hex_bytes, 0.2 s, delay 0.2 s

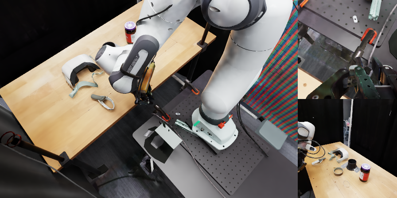R 3 818 415, 52 84 -14, -28 2 -96, 23. Camera 913, -1 89 46, 100 1 0

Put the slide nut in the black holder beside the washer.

8C47EE8B07F68377EABCB
